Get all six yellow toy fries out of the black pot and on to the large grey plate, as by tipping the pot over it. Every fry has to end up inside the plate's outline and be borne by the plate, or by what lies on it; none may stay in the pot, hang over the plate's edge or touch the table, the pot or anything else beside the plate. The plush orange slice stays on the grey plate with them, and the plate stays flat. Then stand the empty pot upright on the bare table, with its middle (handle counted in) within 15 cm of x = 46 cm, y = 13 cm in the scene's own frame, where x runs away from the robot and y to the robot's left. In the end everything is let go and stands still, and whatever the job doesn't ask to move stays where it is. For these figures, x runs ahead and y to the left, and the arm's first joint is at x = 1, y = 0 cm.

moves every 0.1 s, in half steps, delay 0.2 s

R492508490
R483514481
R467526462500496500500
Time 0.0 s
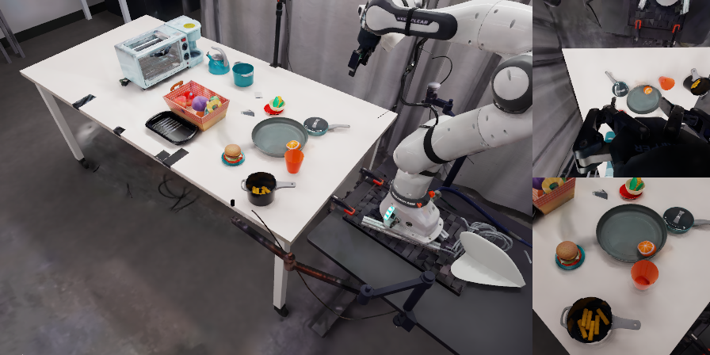C548 R580673533491599511438503422088e648609422

R452536447501494502500
R441542436501490504500
R438544431503486505500
R439544429502484507500
R439544427502484507500
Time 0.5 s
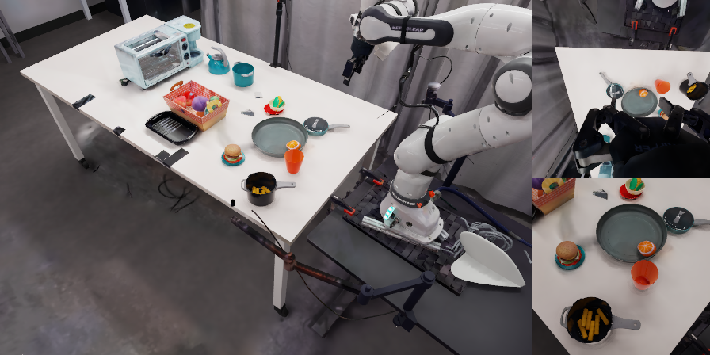C548 R573680525492599509443503418088e649609421

R441544428502484507500
R441546428502484507500
R441546430502484507500
R441546430502484507500
R442546430500484506500
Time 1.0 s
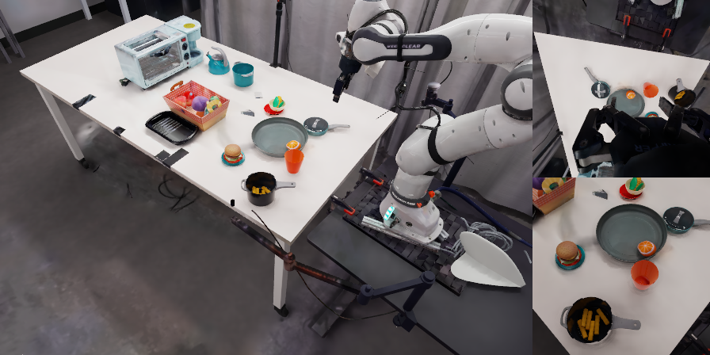C548 R563688514490599508452503412088e651611421

R442548430500482506500
R442548432500482506500
R441548434500482506500
R441550434500484506500
R439552435501484504500
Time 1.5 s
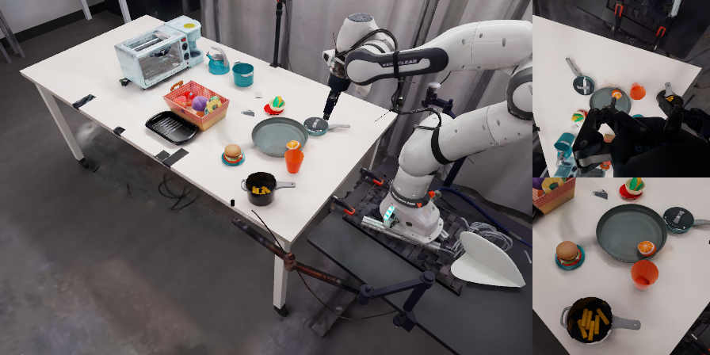C548 R553697502488599507463502407088e653611423

R439554435501484504500
R438556437501482504500
R438556437498482506500
R440558438498482506500
R440558438498482506500
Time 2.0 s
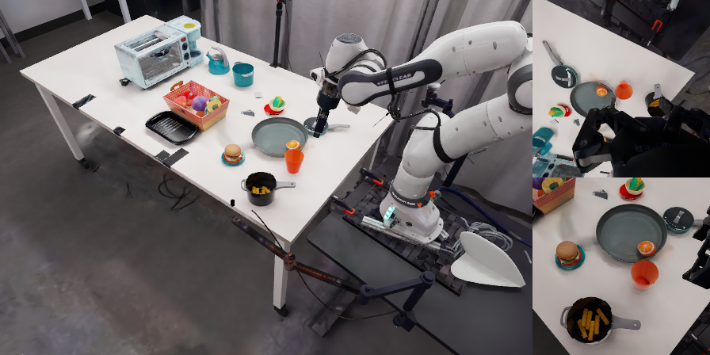C548 R542707489485599506476502403088e651608428

R440560438499482504500
R440562440499482504500
R441564442499482504500
R441566442499482504500
R443568445499480504500
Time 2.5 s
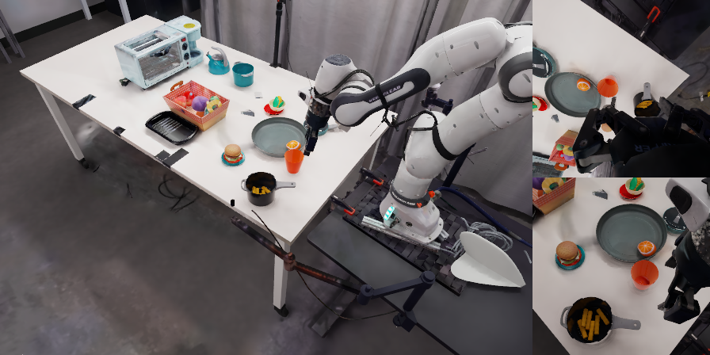C548 R533717479482598504486501401088e645605434

R457550461497486503500
R461550467497488503500
R464546472499490504500
R464542472499490504500
R471532477499492504500
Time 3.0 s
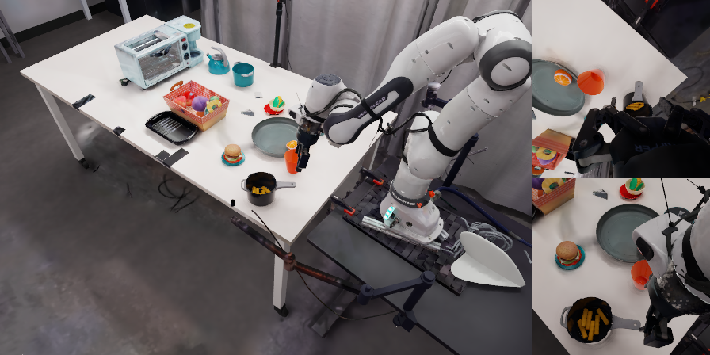C548 R526727471481598502495501400088e633601440

R474528482
R477524487
R477522487
R478520488
R478520488
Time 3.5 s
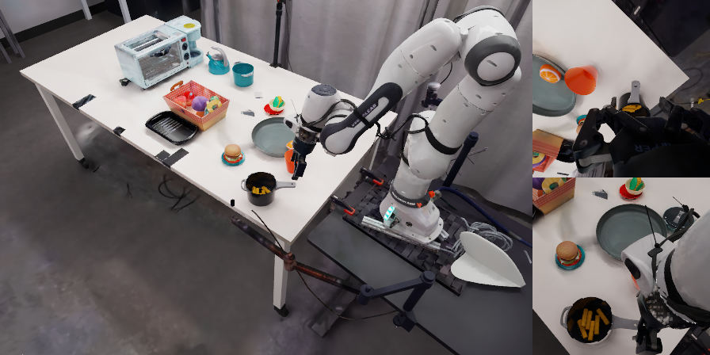C548 R523734467480598501498501400088e625600443

R480514490
R481514493
R481514493
R483514493
R485510494
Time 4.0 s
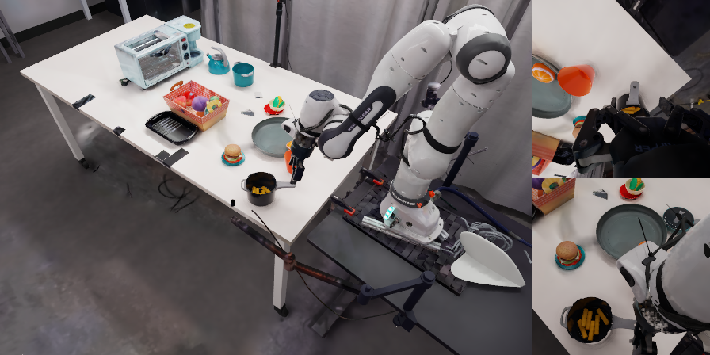C548 R521737466480598501499501400088e620600444

R485504494
R487500496
R487496496
R487496496
R488496497
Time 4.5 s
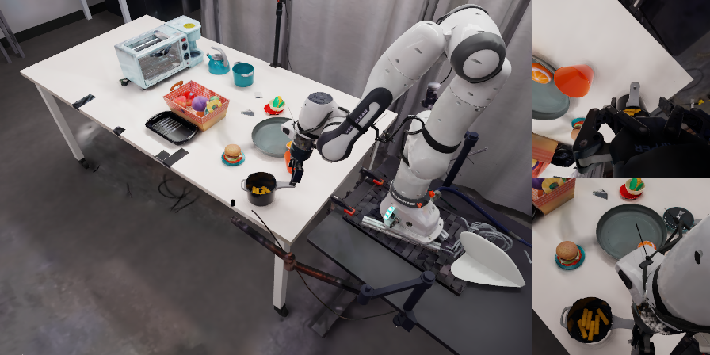C548 R521739466480598501499501400088e618600445

R491498495
R494500498
R496500499
hold
hold
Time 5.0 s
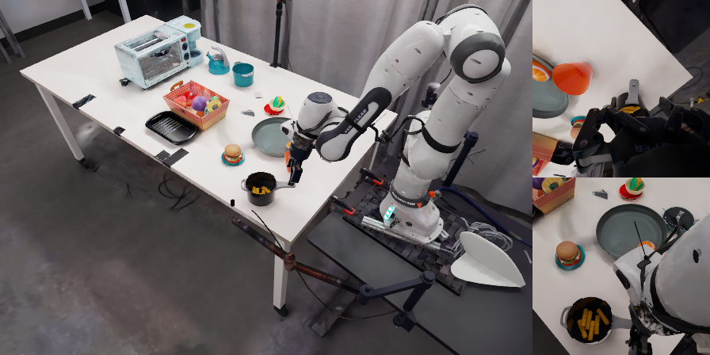C548 R519739466479598501499500400088e617600445

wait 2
R500510500
R498522499
R496540501
R496552501
R496552501
R496548501
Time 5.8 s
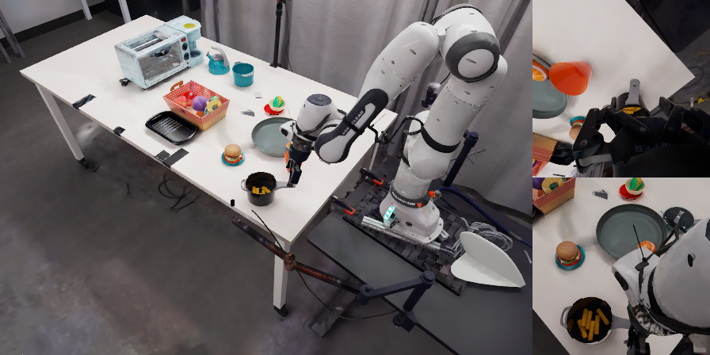C548 R518741466478598501499500400088e614600446

R494542500
R494534500
R494526500
R495522503
R495520503
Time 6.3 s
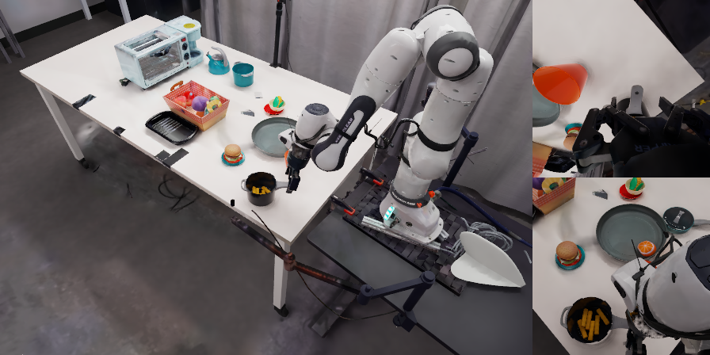C548 R518749465479598501499500400088e605602449

R495518503
R496518501
R496516501
R498510501
R498506501
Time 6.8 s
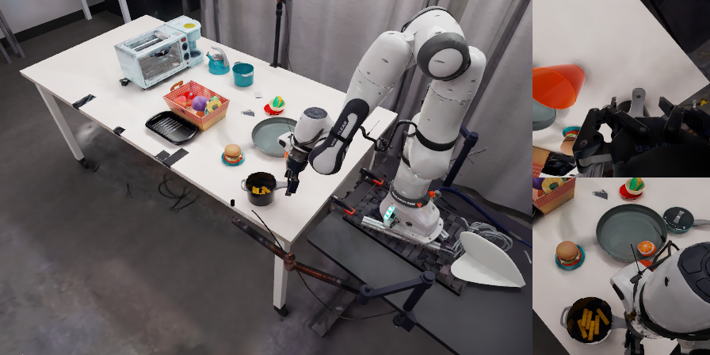C548 R518753466479598501499500400088e600603450

R498502501500500500460
R499500502500500500460
R500500500500500500460
R500500500500500500460
R500500500500500500460
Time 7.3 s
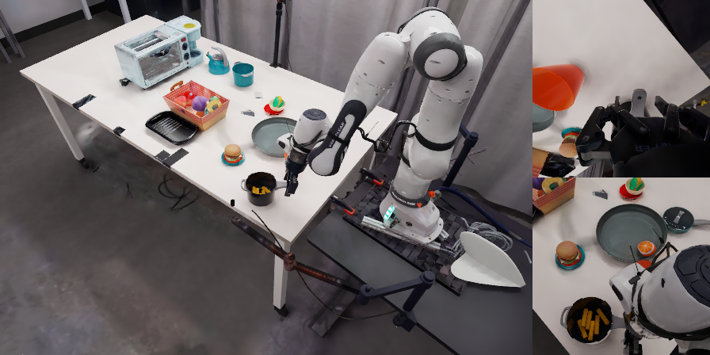C548 R517754466479598501499500400071e598603450

R499500502500502500460
R501500502500502500460
R501500502500502500460
R501500502500502500469
R501500502500502500475
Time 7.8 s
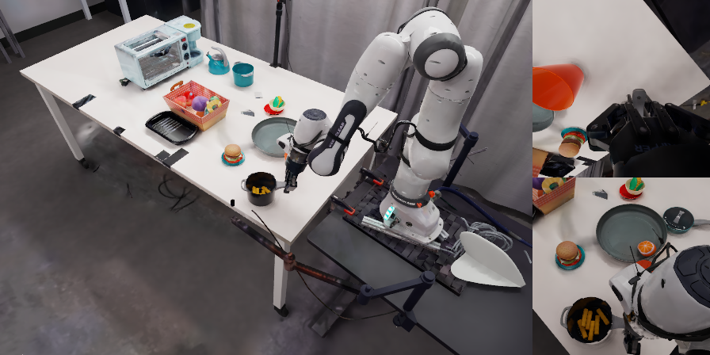C548 R517754465479598501499500400028e598603450

R500500500500500500475
R500500500500500500475
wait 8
R500486500
R500472500
R500440500
R502408501
R506376516501494490490
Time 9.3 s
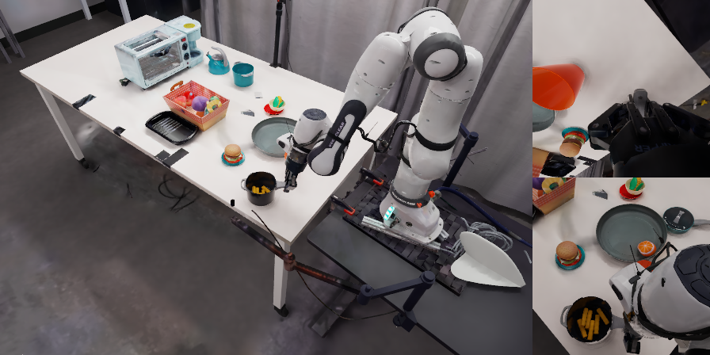C548 R517753466478598501499500400024e600603450

R514356533500488484490
R519362559502480478490
R521378581504476476490
R523406591505472474490
R522428595505470474490
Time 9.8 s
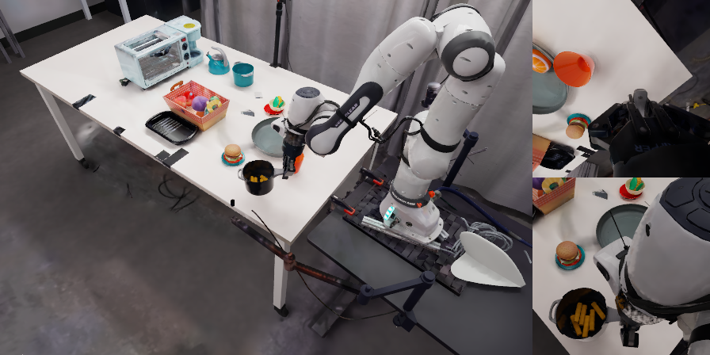C548 R515735468485599498505499400024e614600447

R519444598507470473490
R516452600507468473490
R513460603508468471490
R511466605508466471490
R508470608508466471490
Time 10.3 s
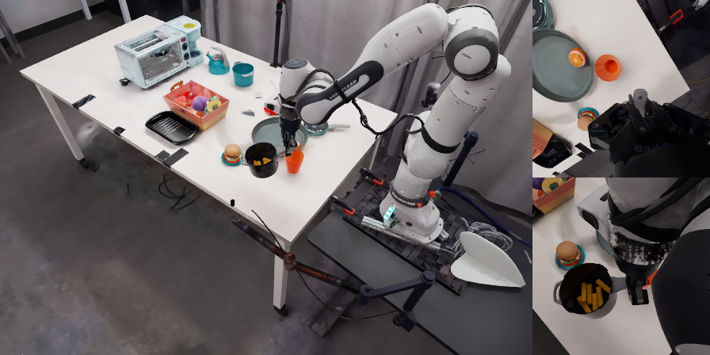C548 R518723483498600500522501402024e617600448

R505472609510466470490
R505474609510466470490
R503474611512466470490
R503476611512464470490
R502476613515464469490
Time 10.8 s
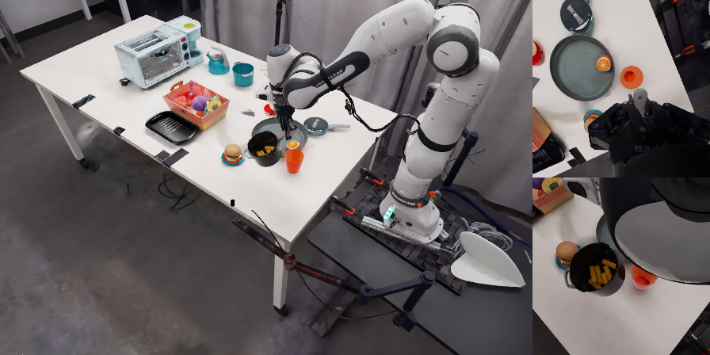C548 R518718500512599507542501409024e610601452

R502476613517464469490
R502476613517464469490
R502478613519464470490
R502478613519462470490
R502478615522462473490
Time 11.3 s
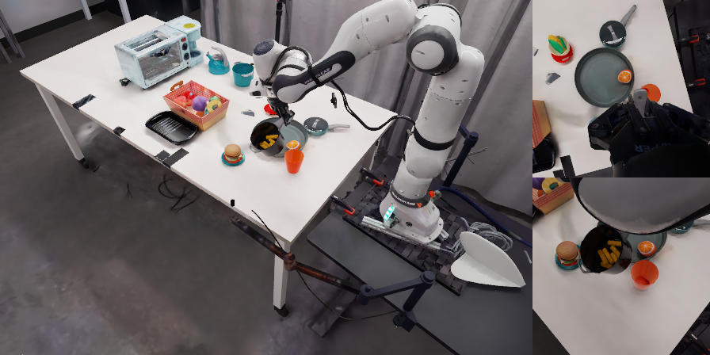C548 R517716518523595521561502421024e601603457

R502478615522462473490
R504478613526460474490
R502480615526458474490
R500482612529456477490
R498486612529456479490
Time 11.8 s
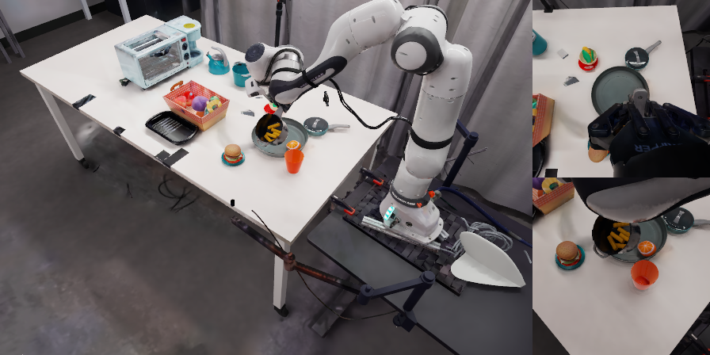C548 R517714536530587540579501439024e594606461

R500490606530458483490
R503494601529458485490
R508496591527464487490
R513498580522470489490
R514498564519478493490
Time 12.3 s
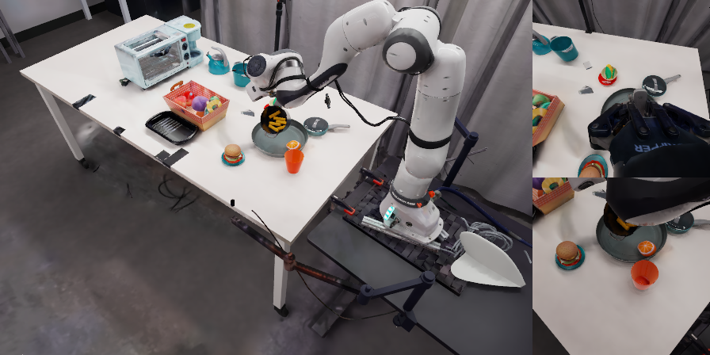C548 R515713556525572564593500464024e591607463

R514498554514484495490
R513498545511490499490
R512496541508494500490
R513496537506496502490
R511496534506496502490
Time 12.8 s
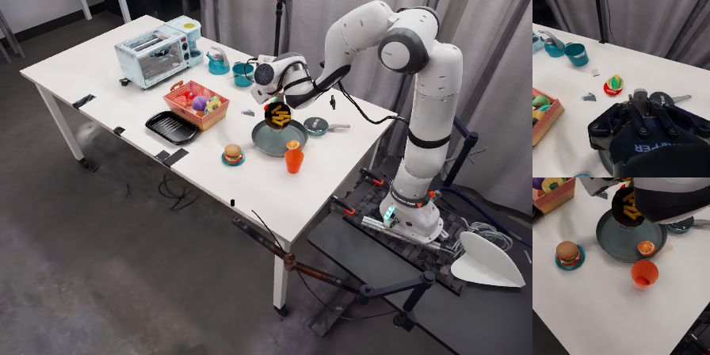C548 R516714564521567572596499474024e590608465

R509494529
R509496529
R509496529
R509496529
R507494527
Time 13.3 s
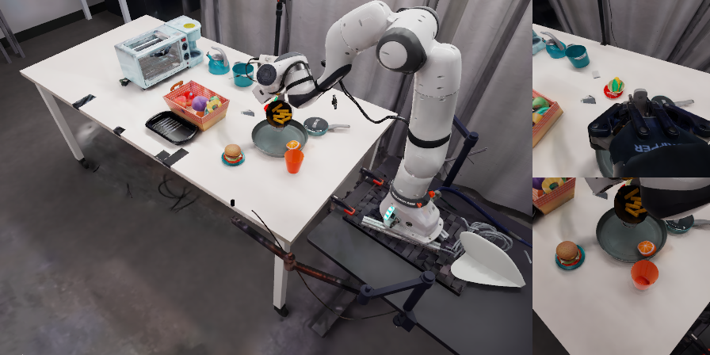C548 R517714567519566573597498475024e590608466

R506492524
R504490522
R503490519
R502492517
R501494511
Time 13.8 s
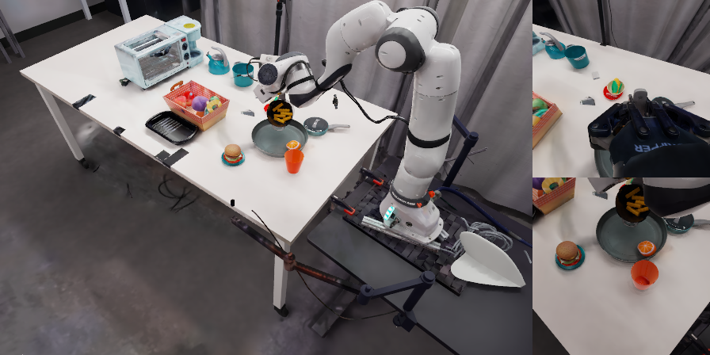C548 R518714569519565573597499476024e590609467

hold
hold
R497500495
R497502495
hold
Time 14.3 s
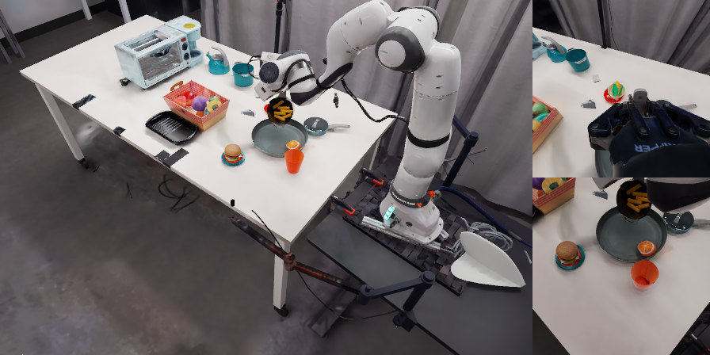C548 R518713571518565574597500476024e590609468

hold
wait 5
R502498499505500497490
R501498496509500496490
R502500494521502493490
R501502488529502491490
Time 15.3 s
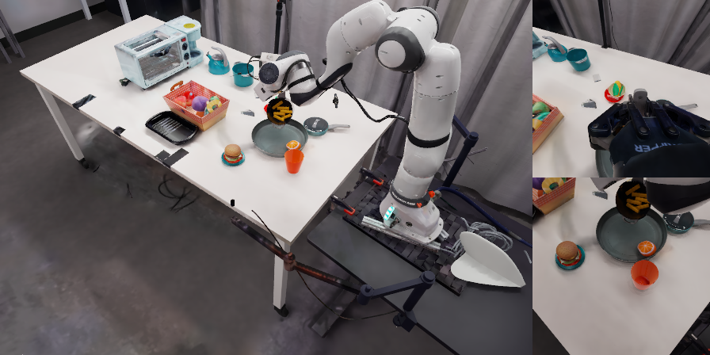C548 R518713571518564575597500476024e590609467

R500504484540502490490
R500506477547502488490
R499508473551502487490
R498510470552502485490
R496512468549500487490
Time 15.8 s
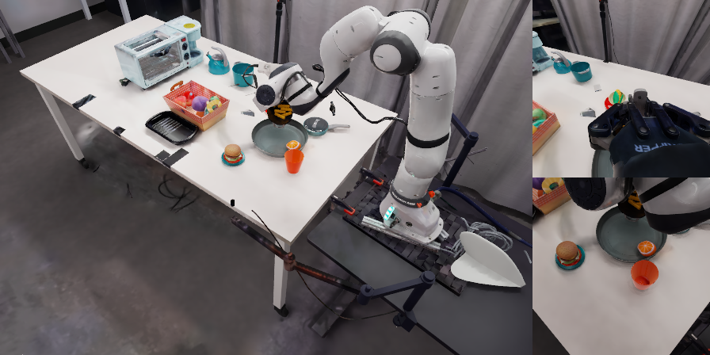C548 R517714570521546586597500476024e585611467

R494512467547500488490
R494510467542500489490
R495506465538500490490
R493502465536500491490
R491498464534502491490
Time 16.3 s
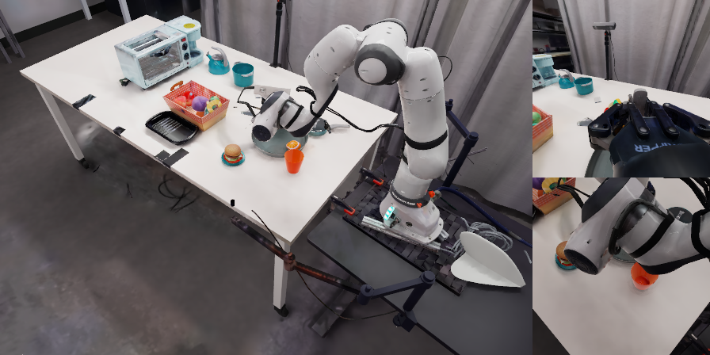C548 R516717564524518596597500476024e574617465

R489494464534502491490
R490494462534502491490
R488492461536500491490
R488490461536500489490
R488480461536502489490
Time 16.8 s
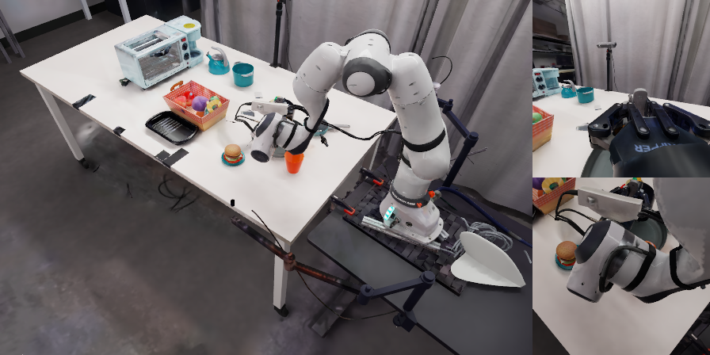C548 R515718557524496597597500476024e564625462

R488470461536502489490
R488460459538502490490
R489452458538502490490
R491458464534502491490
R493468473529502493490
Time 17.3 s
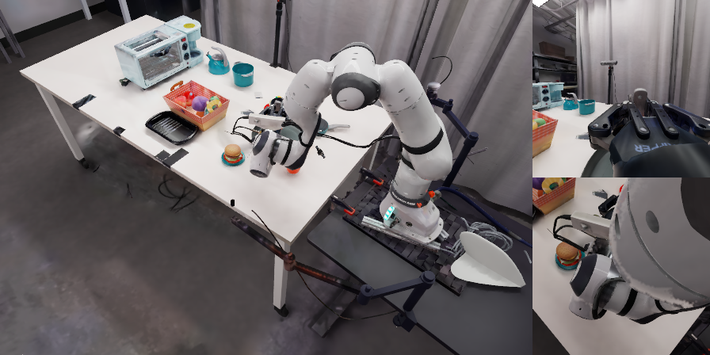C548 R513715550523477594597500476024e558631459

R495474480524502494490
R497478489518502495490
R499482489516502494490
R499482489516502496490
R500482492514502495490
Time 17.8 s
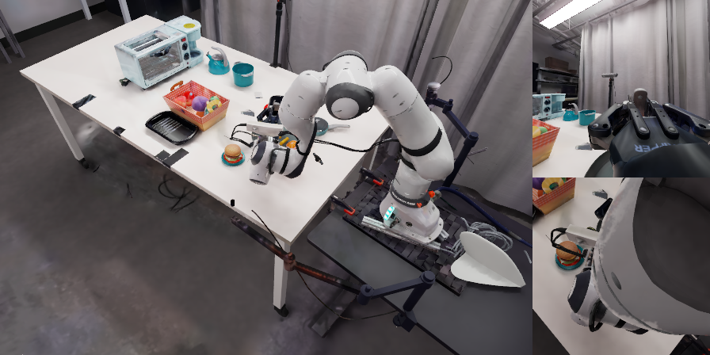C548 R511712545522464591597500476024e554636456

R500484494511502497490
R501484496509502498490
R501484498507502498490
R502484499507502498490
R503486497505502497490
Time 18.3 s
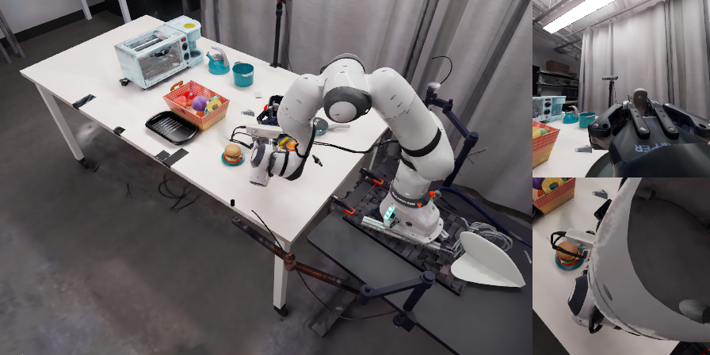C548 R511712545522461589597500476024e552638456

R503492497
R503496497
R505500497
R504502499
R504502499
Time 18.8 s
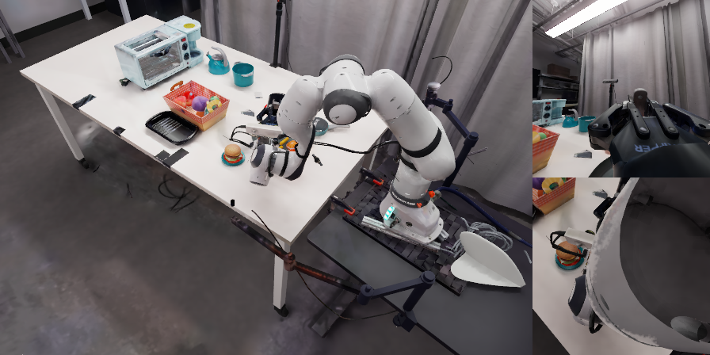C548 R511709544521458588597500477024e552638455

R504502499
hold
hold
hold
hold
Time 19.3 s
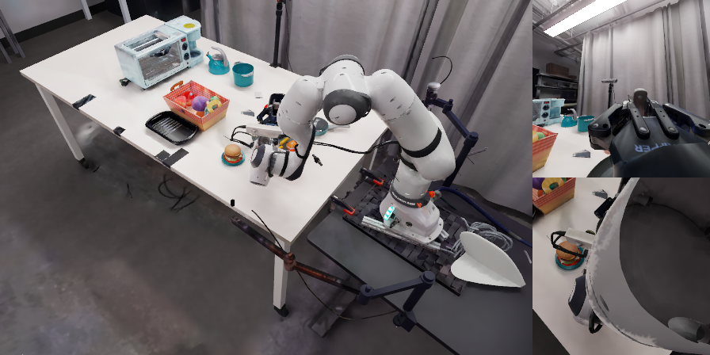C548 R511710544522458588597499475024e552638454

hold
R499496502495500503490
R500492506491500504490
R501486511479500507490
R503480518469500508490
R506472522455498513490
R512464524446498514490
R515462521439498517490
R517462513438498516490
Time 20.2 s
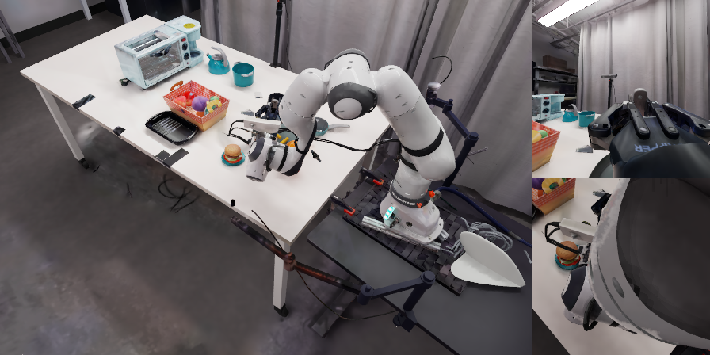C548 R510708546524468592597499474024e557632455

R514468502437496518490
R512474493438496516490
R507484483438494516490
R503488476439494517490
R498494468441494517490
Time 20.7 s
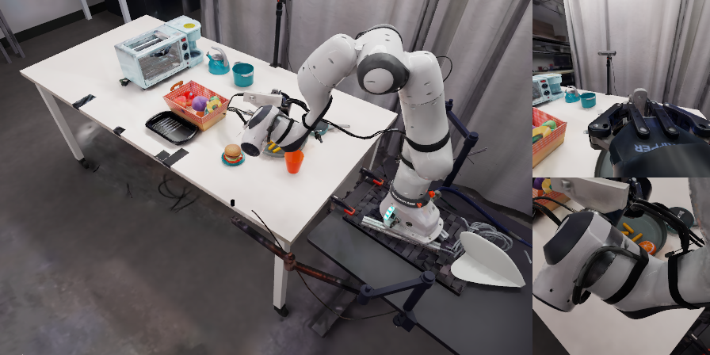C548 R510702548527508596596499473024e575615456

R496496464441494517490
R492500461441494517490
R491502458444494516490
R488504459444494516490
R488506459446494516490
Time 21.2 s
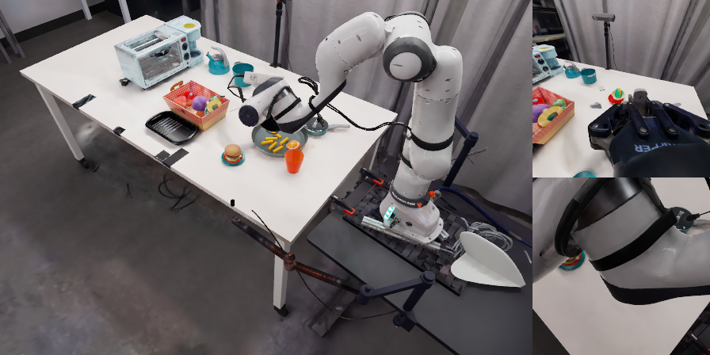C548 R508701543525541588596499473024e587608456

R484508460445496518490
R481510462445496518490
R480512461445496518490
R477514463447496519490
R477526463447496519490
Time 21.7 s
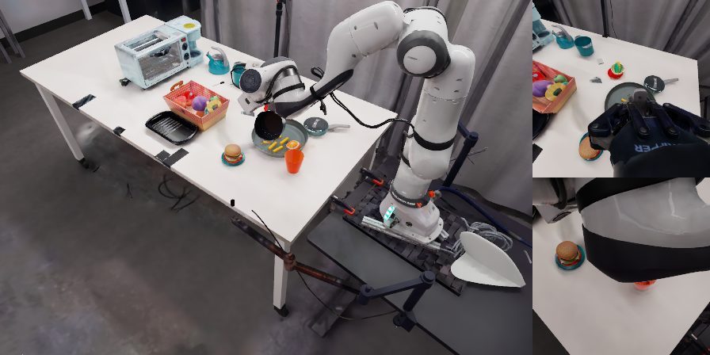C548 R506704534520571567596498473024e595605456

R475536462449496519490
R477552463452496518490
R477564465452496518490
R477578469454498516490
R480590474456498515490
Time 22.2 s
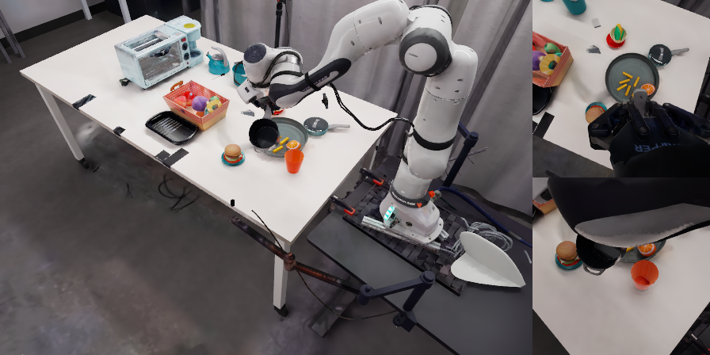C548 R502711525512591539597498474024e596604457

R483594479456498515490
R484596481458498516490
R485596486458498516490
R486596490458500516490
R488594492458500516490
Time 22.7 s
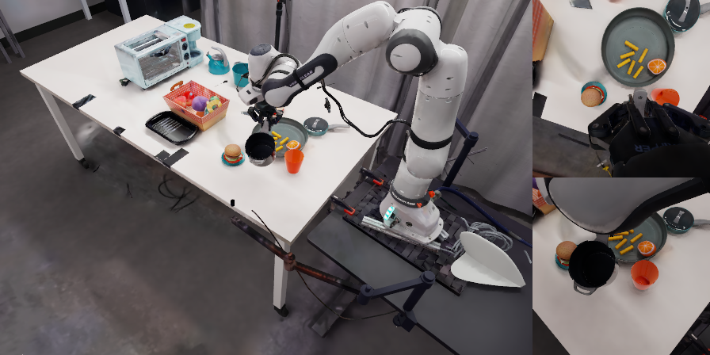C548 R499728517504600506597498475024e590608462

R486588498463500515490
R486564506474500512490
R483554508483500510490
R483546508490500508490
R484542504492500506490
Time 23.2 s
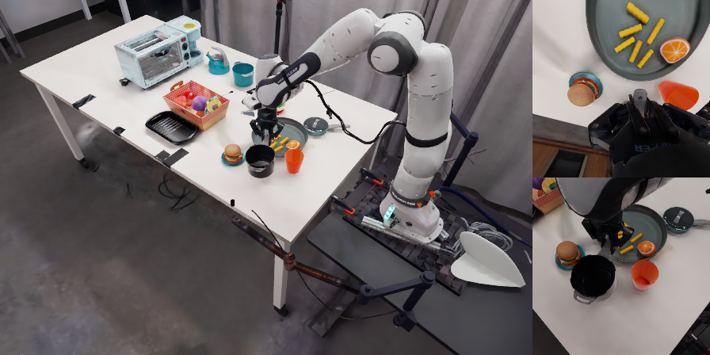C548 R499742514498599484597498475024e584612469

R488538507495500505490
R489532509
R491528512
R491524512
R491522512
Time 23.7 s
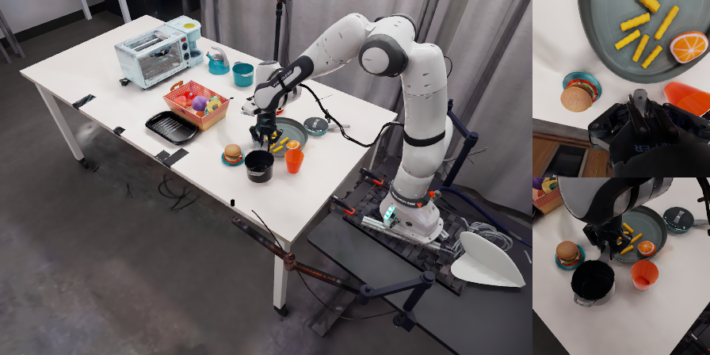C548 R498749513497598479597498476024e580615472

R492518512
R492518512
R493518511
R493514511
R493510511
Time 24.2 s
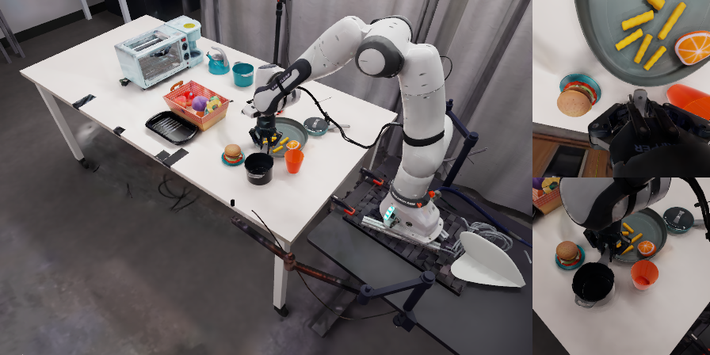C548 R498753513497598479597498476024e579617473

R495506511
R495504511
R495504509
R498504508
R499502504
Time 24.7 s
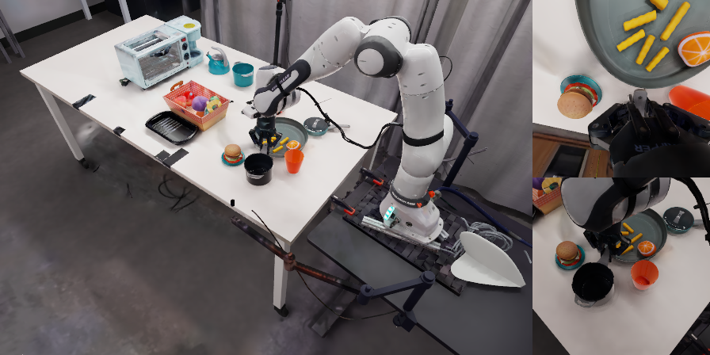C548 R497754514496598479597499475024e578617474

hold
hold
hold
R500502500500500500540
R500502500500500500540
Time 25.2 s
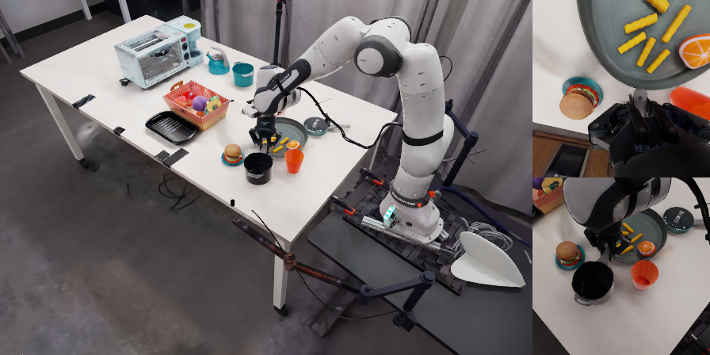C548 R497754515495598479597500475024e578618475

R500500500500500500540
R501498498500500500540
R500484500500500500540
R499472502500500500537
R503448505500500500529
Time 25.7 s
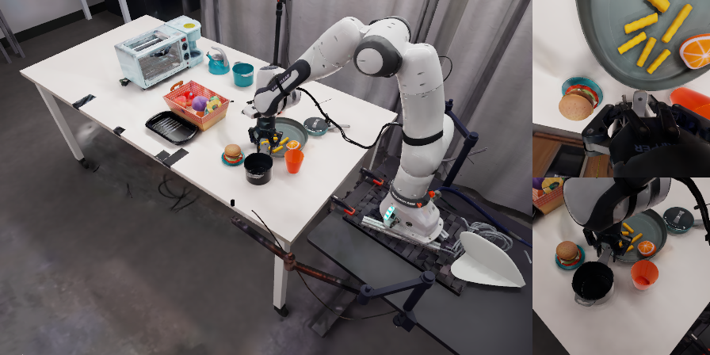C548 R497754515495598479597500475054e578618475

R507426504500500500521
R513406504499500498512
R520396501
R524402503
R527414501
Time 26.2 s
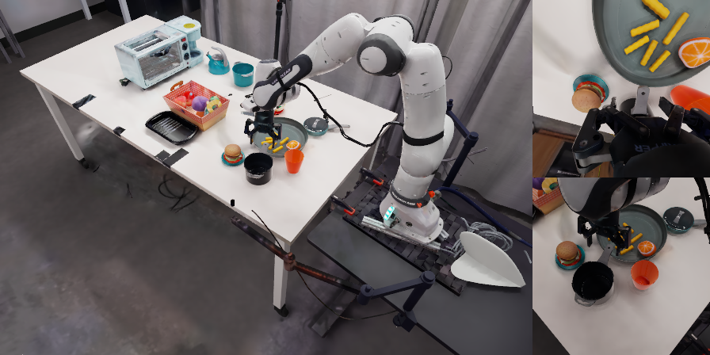C548 R495747516492598480597502475088e580616474

R527436501500500494500
R527452501500500492500
R527470499500502492500
R527480499500502492500
R525486499500502492500
